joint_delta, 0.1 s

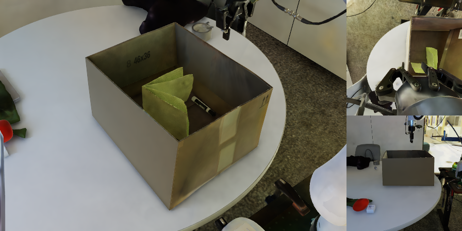R joints -16 6 1 -111 0 116 -22, 564 -145 354, 0 0 -100, -14 99 0, 60. Camera -90 466 881, 61 -37 -70, -53 -85 0

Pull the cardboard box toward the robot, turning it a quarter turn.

R500503500502500500501499
